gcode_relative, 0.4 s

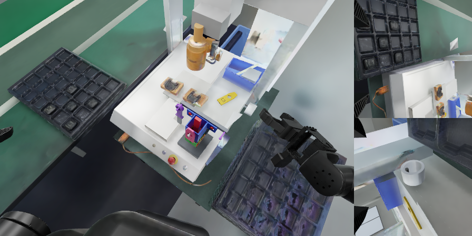R 587 -274 78, 81 38 -45, -23 91 35, 94. L 262 550 204, 71 -38 -58, -47 -88 1, 94. Camera 160 -9 711, 42 12 -90, 26 -96 0

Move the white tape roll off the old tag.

T1 G91 G1 X10.3 Y40.6 Z-43.4 A-26.6 B7.3 C32.6 S94.4
